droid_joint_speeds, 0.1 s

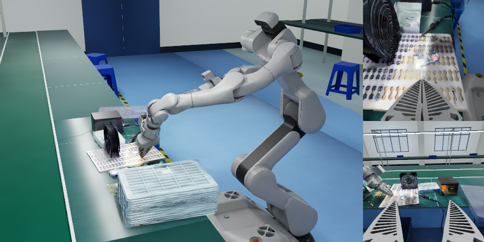R joints -127 4 7 -164 6 -16 7, 348 -249 195, 95 2 -32, 1 -100 -3, 119. L joints -16 16 74 -41 -20 19 -62, 646 -11 25, 8 -55 -83, -99 -15 0, 0. Camera 1061 1690 833, -32 -88 -34, -94 34 0

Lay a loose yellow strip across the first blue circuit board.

[0.00, 0.00, 0.00, 0.00, 0.00, 0.00, 0.00, 0.01, 0.00, 0.00, 0.00, 0.00, 0.00, 0.00, 0.00, 1.00]
